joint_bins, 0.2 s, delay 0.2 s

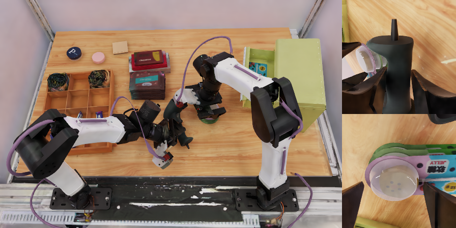R joints 28 112 85 -62 -11 -83, 323 -133 60, -7 19 -98, 93 36 0, 86. L joints -47 92 40 2 32 109, 220 -22 58, -1 -76 -64, -22 63 -74, 35. Camera -187 -27 936, 48 3 -88, 1 -100 -3

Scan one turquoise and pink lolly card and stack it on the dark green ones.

127 125 139 114 128 129 255 128 128 128 128 128 128 0
